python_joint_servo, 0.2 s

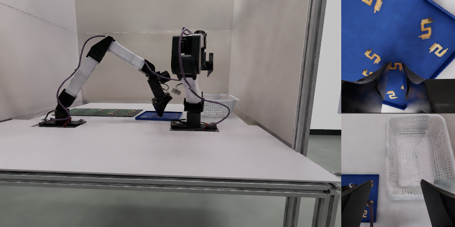R joints -11 34 47 -38 -6 -2, 233 -332 236, 90 -7 -43, -8 -100 0, 94. L joints -66 125 95 -36 1 1, 196 -132 22, 15 -37 -91, -92 -39 0, 27. Camera -890 -273 226, 98 8 -18, 8 -100 0
right.servo_j([-0.186, 0.595, 0.824, -0.666, -0.097, -0.038])
right.gripper.move(0.094)
left.servo_j([-1.151, 2.174, 1.652, -0.626, 0.012, 0.021])
left.gripper.move(0.027)

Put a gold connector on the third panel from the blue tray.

left.servo_j([-1.149, 2.171, 1.660, -0.638, 0.012, 0.023])
left.gripper.move(0.020)
